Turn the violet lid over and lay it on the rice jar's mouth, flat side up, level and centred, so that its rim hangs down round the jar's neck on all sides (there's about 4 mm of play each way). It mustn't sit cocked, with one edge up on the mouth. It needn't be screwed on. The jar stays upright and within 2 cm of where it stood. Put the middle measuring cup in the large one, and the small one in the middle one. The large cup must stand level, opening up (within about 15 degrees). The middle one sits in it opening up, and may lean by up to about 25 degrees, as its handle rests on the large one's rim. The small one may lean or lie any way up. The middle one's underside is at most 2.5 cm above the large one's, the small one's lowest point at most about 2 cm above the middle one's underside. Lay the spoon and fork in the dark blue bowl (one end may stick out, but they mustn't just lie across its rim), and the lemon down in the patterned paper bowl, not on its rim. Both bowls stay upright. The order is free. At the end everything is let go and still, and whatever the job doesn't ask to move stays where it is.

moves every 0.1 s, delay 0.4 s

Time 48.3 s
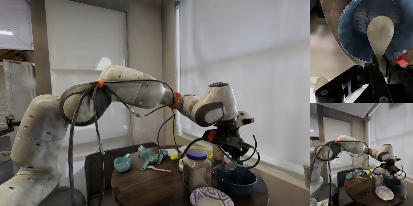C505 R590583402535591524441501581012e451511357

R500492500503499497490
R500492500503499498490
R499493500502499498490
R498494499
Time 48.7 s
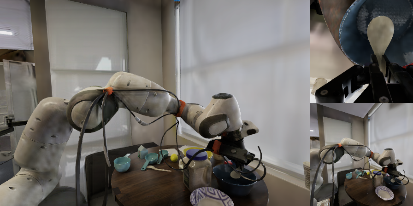C505 R592588403536590526440501580012e454514357

R497495500
R496497500
R496499500
R497501500
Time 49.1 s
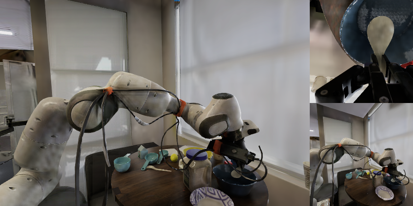C505 R593587403537589527440500580012e454514357

R498501500
hold
hold
hold
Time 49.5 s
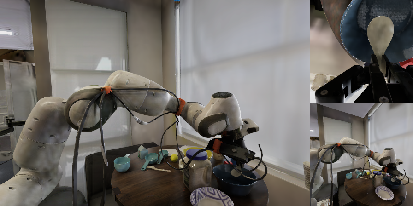C505 R592586403537588528440500580012e453513357

hold
R500511502
R499522505
R499534507
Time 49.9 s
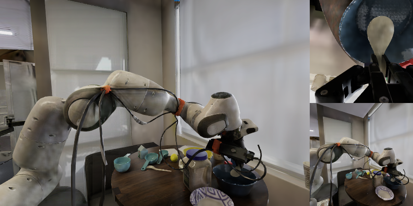C505 R592586403537589528440500580012e453513357

R500541508
R502539507
R504533506
R505524505
R505516505
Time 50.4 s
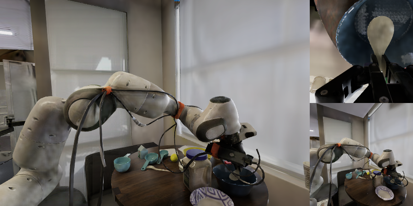C505 R590593404537589528440500580012e453514357

R505509505
R505505505
R505504505
R505504505
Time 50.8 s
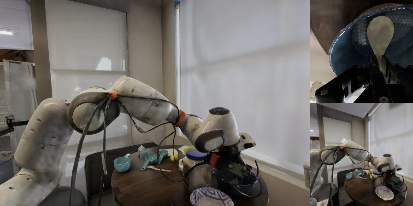C505 R590601404537589528440500580012e455515357

R505504505
R505503503
R505501501
R505499500
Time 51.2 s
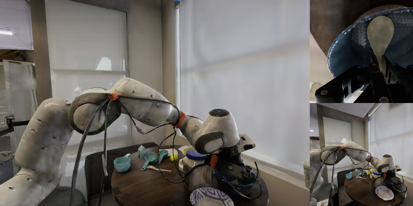C505 R590602404537589528440500580012e456515357

R504498499
R502499499
hold
hold
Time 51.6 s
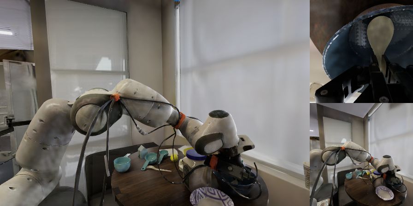C505 R591603405537588528440500580012e456516357

hold
hold
R499499500500500501540
R499498500500500501540
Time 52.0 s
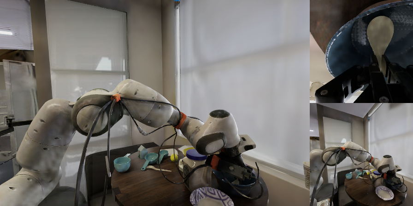C505 R592603405538588528440501580012e457516357

R499488500500500501540
R498478500500500501540
R494459504500500501532
R489443508499499501523
R472441525495496501515
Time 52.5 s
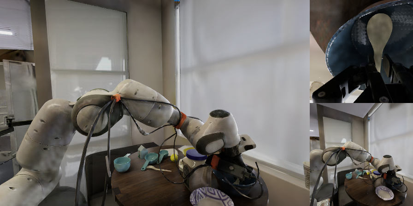C505 R592602405538588528440501580029e456516357

R457445540492493501506
R444460552488489501500
R438474556485486500500
R434488554482484501500
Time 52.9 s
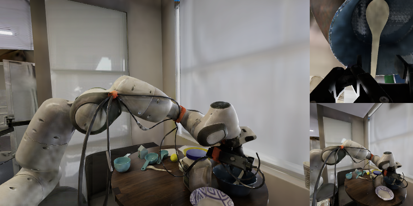C505 R592590408538588529437501578061e454514359

R432498551480483501500
R432505548480481501500
R432508548480480501500
R432513546481480502500
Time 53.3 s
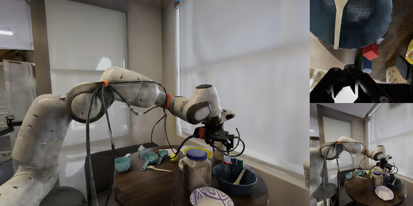C505 R579578426534591525427509568061e447510364

R433516545481479502500
R435519543482479502500
R437523543483480502500
R445525538486483502500
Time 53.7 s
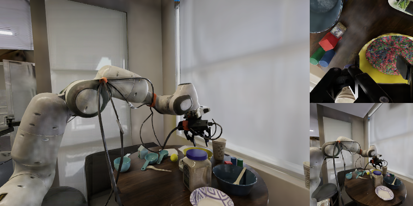C505 R560579446528595515414518547061e442508370

R452526534488486502500
R465522524491490501500
R475518517494493500500
R488510507496496500500
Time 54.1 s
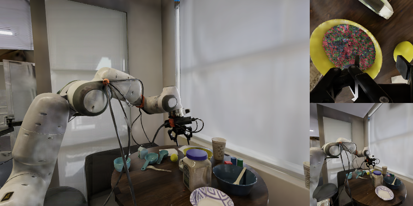C505 R537585465522597504405521521061e439508377

R496504499497499499500
R500500495
R501499494
R501499495
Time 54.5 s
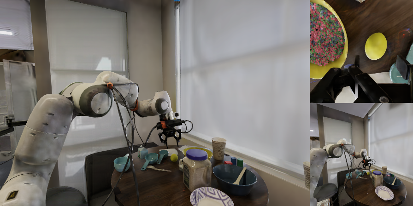C505 R527592474520598500402520510061e439509381

R501499495
R500499496
R500499497
R500499498
